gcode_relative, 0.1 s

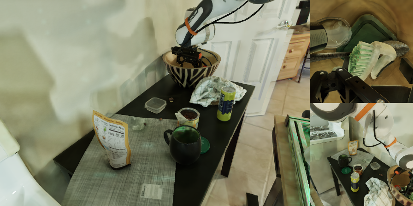R 585 -452 57, 7 -14 -99, 99 -12 9, 80. Camera 297 578 537, 37 -75 -55, -91 -42 -4

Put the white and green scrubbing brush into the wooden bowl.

G91 G1 X-0.2 Y1.0 Z15.2 A-0.1 B-0.1 C0.1 S80.1
